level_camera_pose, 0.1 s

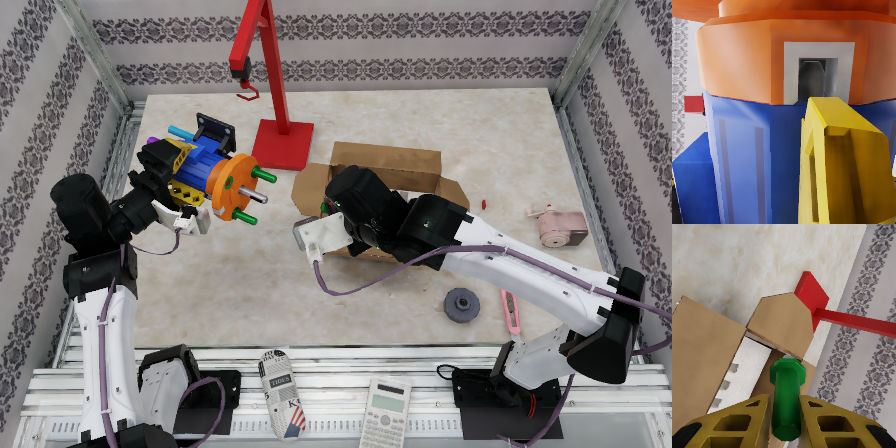R -14 682 411, -43 67 60, -33 -74 59, 12. L -252 626 458, 58 14 80, -6 99 -13, 86. Camera 956, -2 87 49, 100 2 0
R497671353457567560467426559012 L437657365558514580494599487086

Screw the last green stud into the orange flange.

R489658350441542569475409534000 L437657365558514580494599487046
